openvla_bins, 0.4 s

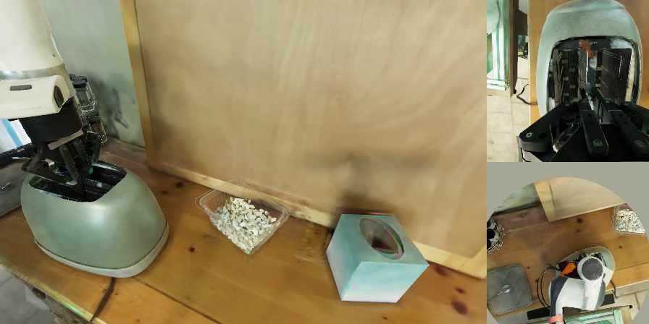R -313 42 438, -4 82 57, 29 -54 79, 14. Camera 466, 5 -82 -56

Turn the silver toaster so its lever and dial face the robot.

129 124 125 128 128 128 0
